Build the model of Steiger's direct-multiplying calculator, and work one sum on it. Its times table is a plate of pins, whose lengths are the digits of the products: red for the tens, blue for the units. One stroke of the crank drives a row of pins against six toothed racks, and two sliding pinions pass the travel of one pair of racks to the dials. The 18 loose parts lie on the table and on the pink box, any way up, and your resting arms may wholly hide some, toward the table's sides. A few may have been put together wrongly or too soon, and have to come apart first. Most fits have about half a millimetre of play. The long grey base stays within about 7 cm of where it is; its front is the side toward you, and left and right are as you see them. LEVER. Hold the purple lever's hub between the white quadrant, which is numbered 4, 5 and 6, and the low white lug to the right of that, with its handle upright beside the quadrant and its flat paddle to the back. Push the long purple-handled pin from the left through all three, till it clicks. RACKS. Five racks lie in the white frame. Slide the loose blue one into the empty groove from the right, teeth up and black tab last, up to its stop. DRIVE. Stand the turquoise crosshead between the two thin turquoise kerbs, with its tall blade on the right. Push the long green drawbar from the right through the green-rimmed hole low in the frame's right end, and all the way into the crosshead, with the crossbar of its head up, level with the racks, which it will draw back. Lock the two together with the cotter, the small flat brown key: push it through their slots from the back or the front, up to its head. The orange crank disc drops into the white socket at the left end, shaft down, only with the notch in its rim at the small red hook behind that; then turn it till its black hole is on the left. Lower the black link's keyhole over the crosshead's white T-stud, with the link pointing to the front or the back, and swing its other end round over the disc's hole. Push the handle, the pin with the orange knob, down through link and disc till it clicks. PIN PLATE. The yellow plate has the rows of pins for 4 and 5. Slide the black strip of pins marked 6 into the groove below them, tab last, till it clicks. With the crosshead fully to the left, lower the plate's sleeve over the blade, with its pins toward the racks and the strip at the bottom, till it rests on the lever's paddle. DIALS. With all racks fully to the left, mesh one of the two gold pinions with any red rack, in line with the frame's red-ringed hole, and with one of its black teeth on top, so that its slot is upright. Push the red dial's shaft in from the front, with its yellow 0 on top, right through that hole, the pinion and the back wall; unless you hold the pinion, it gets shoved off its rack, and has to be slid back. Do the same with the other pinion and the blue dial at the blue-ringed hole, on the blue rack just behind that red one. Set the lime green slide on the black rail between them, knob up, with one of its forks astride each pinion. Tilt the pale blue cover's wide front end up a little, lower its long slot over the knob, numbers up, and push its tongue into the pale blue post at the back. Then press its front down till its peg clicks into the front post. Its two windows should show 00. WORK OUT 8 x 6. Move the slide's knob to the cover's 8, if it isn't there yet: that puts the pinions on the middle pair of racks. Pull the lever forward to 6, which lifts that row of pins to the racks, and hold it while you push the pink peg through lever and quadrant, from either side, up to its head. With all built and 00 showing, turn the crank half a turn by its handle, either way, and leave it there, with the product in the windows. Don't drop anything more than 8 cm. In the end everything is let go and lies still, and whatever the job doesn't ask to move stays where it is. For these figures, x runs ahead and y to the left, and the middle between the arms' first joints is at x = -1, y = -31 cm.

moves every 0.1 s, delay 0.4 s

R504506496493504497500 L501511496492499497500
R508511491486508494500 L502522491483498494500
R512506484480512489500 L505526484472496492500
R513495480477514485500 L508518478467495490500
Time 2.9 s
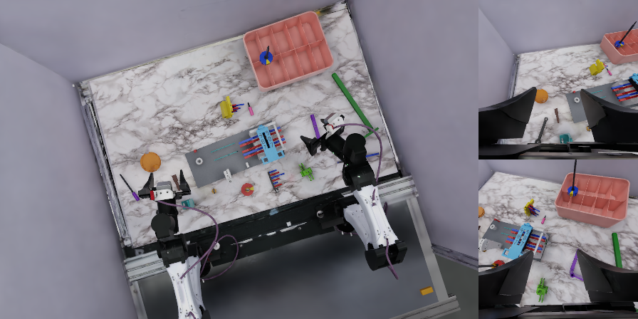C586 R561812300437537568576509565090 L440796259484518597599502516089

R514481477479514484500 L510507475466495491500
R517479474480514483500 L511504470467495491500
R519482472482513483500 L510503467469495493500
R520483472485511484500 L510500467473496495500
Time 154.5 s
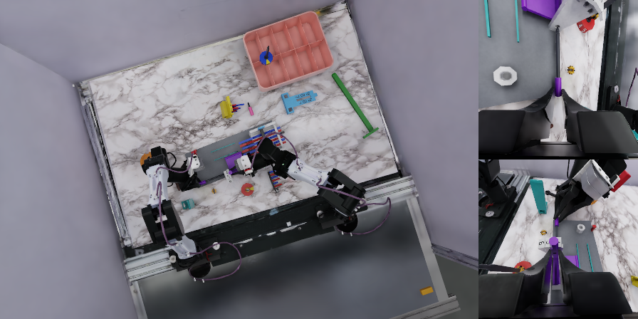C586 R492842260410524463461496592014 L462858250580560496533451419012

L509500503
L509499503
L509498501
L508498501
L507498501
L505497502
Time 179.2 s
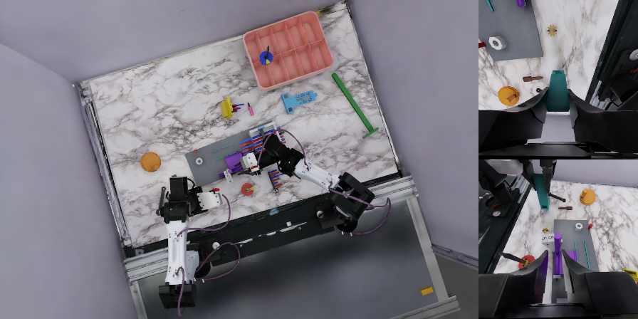C586 R497837261411524462460496592028 L455839231524597508530500405036

L499490502
L499493501
L499497500
L500499500
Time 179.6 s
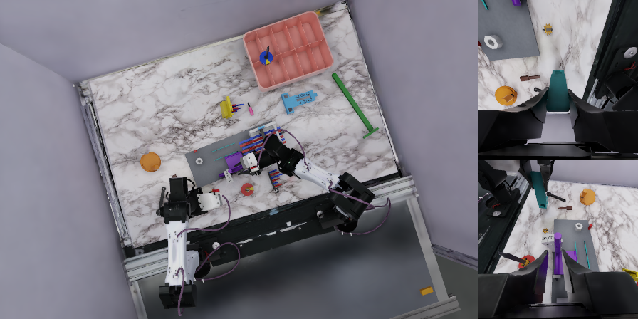C586 R497837261411524462460496592028 L455839230524597506530499405036

hold
hold
hold
R507499501500500498500 L502498508500499500490
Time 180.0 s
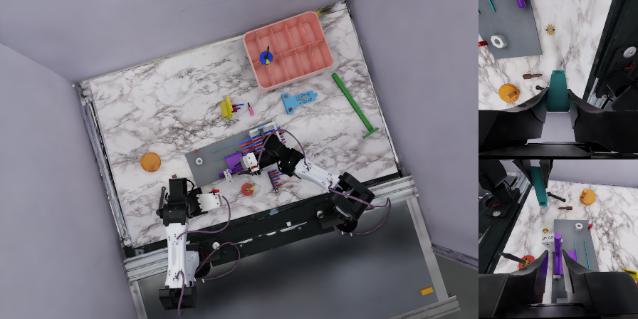C586 R497837261411524462460496592028 L455836230524597508530501405036

R514498501500499496500 L504496514500498500490
R524494507510499493500 L509492529500496500490
R531490510519498491500 L514490540499495499490
R530497509533494488500 L522490555498494499490
R525507508543490486500 L528491564498493499490
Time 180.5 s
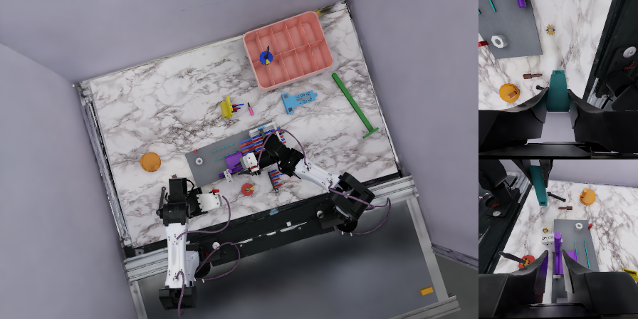C586 R497837262411525463461496592028 L455836231524597509531501405036

R524517504544486483500 L535496567498493500490
R526523498541483480500 L539500565499493500490
R526518495535481481500 L540505557499493500490
R525510496532481483500 L540509552500493499490
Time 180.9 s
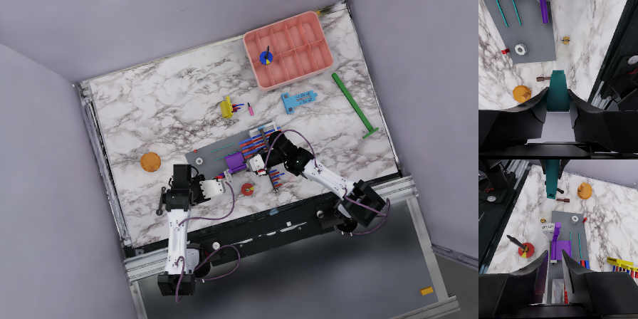C586 R505833265413536468459481589028 L459831245524597509532501405036

R521504497527482486500 L538512544500494499490
R519501496523483488500 L537513541501494499490
R515499496518485490500 L534515535502495499490
R513498496514487491500 L532517533503496499490
